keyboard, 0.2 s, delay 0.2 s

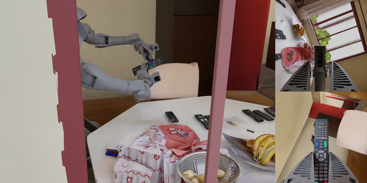R 48 511 1827, 6 -15 99, 31 94 12, 48. L 99 475 1918, 26 6 -96, -31 -94 -14, 67. Camera 834, 0 34 94, 100 0 0

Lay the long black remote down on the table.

R> a2 x40 L> d1 s1 z2
